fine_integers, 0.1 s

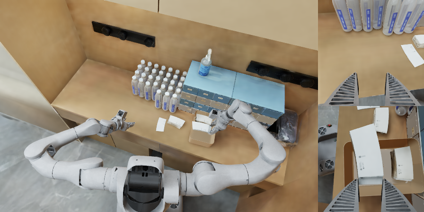R 448 -395 142, 6 22 -97, 96 -27 0, 55. L 484 177 113, 56 -25 -79, -41 -91 0, 66. Camera -166 -39 1351, 54 1 -84, 6 -100 3
44839,-39453,14219,-23881,-18032,-2705,5497,48432,17696,11280,27882,-5959,9532,6634

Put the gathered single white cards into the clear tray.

44754,-41313,11621,-23580,-18278,-2727,4819,48433,17674,11287,27883,-5961,9521,6746
